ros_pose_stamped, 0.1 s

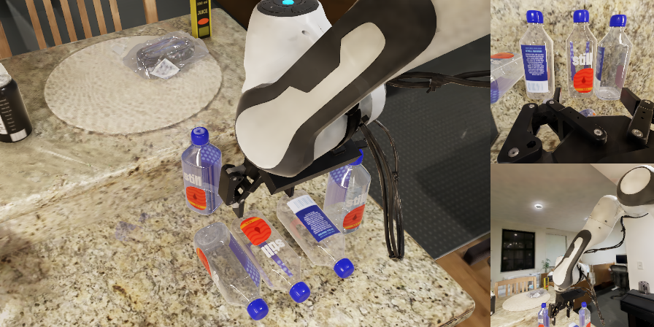R 493 107 144, 7 1 -100, 2 100 1, 87. Camera 23 421 741, 64 -38 -67, -51 -86 0
pose: {position: {x: 0.4926, y: 0.1069, z: 0.1445}, orientation: {x: 0.008, y: 0.999, z: 0.005, w: 0.035}}
gripper: {position: 0.0867}

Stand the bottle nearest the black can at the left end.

pose: {position: {x: 0.5631, y: 0.1184, z: 0.1967}, orientation: {x: -0.001, y: 1.000, z: 0.010, w: 0.016}}
gripper: {position: 0.0870}
